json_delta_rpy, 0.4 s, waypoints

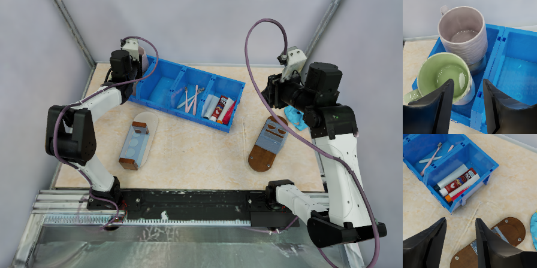R 267 -230 354, 82 39 -41, 44 -90 1, 36. L 514 263 217, 96 6 -26, 2 -99 -16, 35. Camera -184 -14 874, 49 -1 -87, 1 -100 2

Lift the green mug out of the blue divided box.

{"right": {"position": {"x": -0.6, "y": -0.1, "z": -0.9}, "rotation": {"roll": -0.1, "pitch": 0.2, "yaw": 0.0}, "grip": 0.44}, "left": {"position": {"x": 20.6, "y": 2.9, "z": -13.9}, "rotation": {"roll": 2.0, "pitch": -2.7, "yaw": -0.1}}}
